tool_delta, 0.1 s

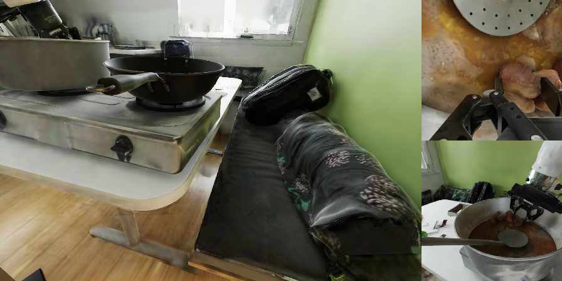R -452 88 630, 15 93 33, 28 -36 89, 50. Camera 287, 2 50 87, 100 -5 0

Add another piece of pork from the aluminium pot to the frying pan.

R503501510502501500459
